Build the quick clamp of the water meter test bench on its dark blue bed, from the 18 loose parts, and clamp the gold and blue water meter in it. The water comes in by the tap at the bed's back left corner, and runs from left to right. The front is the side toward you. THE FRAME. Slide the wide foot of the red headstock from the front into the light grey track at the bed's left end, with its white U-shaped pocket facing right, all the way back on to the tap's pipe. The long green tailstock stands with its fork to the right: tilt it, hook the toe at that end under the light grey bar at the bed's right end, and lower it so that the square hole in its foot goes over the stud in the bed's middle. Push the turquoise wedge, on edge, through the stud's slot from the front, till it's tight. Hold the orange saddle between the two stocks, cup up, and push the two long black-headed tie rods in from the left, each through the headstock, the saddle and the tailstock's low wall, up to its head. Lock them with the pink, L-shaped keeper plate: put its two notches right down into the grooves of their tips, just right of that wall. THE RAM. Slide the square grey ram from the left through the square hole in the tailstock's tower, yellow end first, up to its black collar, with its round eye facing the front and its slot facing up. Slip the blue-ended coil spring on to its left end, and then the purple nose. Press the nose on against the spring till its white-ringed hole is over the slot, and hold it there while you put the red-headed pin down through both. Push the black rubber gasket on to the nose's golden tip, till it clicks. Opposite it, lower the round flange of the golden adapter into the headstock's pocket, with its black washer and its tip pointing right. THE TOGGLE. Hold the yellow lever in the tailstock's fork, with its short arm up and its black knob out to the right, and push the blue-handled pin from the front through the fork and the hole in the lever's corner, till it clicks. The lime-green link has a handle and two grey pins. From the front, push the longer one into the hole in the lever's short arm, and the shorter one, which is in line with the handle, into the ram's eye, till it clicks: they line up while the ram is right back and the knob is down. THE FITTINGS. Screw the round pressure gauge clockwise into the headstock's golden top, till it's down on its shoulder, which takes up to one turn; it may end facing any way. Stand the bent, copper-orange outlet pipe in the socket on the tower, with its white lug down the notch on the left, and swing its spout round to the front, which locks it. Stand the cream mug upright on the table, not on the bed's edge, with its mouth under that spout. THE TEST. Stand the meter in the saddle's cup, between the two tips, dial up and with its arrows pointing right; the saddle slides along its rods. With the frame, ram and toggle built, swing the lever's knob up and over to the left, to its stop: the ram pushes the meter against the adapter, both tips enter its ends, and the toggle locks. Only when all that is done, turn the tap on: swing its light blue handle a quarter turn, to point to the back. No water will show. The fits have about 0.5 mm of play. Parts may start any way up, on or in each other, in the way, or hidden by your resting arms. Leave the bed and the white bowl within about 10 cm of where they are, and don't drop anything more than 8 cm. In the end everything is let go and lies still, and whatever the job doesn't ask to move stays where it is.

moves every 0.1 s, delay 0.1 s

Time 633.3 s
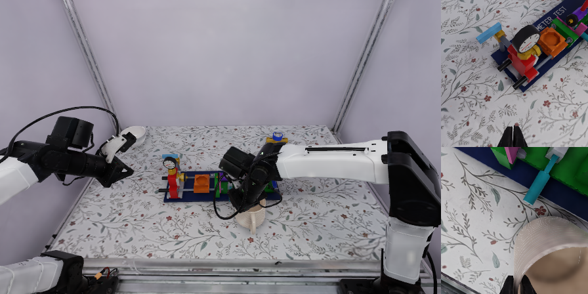C539 R513641348481596519586507551005 L432613360543574551576501435000

R495504502
R496504501
R497506499
R498506498
R499505498
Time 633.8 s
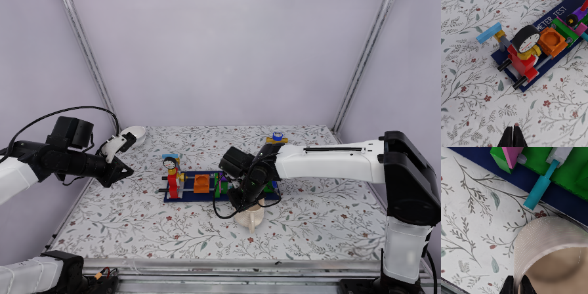C539 R513642349480596520585507551005 L432613360543574551576501435000

R498503498
R498502499
R498502499
R498502499
R498502498
R498502498
R499501498
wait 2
